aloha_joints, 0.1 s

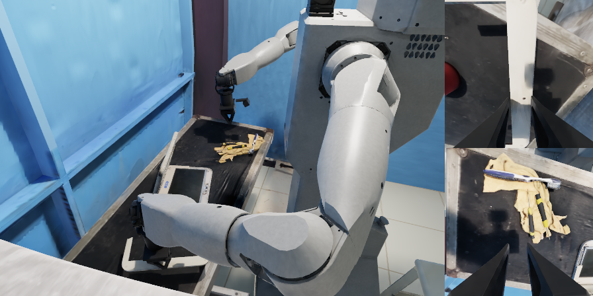R joints -43 -79 69 119 30 51 71, 372 -355 134, -14 -1 -99, -5 100 0, 28. L joints 53 70 -81 -98 -33 -45 62, 476 391 67, -10 -3 -99, -22 98 -1, 32. Camera 234 882 824, 11 -82 -56, -99 -14 0
[0.930, 1.221, -1.411, -1.710, -0.574, -0.779, 1.076, 0.36, -0.757, -1.384, 1.211, 2.076, 0.527, 0.888, 1.240, 0.31]

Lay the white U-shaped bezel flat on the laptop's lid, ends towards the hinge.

[0.933, 1.224, -1.404, -1.745, -0.527, -0.695, 1.126, 0.00, -0.757, -1.384, 1.211, 2.076, 0.527, 0.888, 1.240, 0.32]
